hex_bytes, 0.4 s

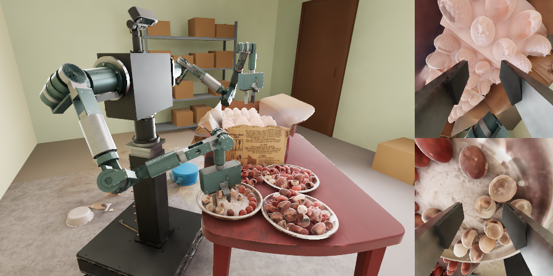R 57 540 765, 7 99 8, -92 10 -38, 50. L 238 251 1296, 0 100 0, -82 0 -57, 40. Camera 578, 0 34 94, 100 0 0

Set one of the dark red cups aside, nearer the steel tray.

74878C5D88207ED8355E98008008008008008007FC
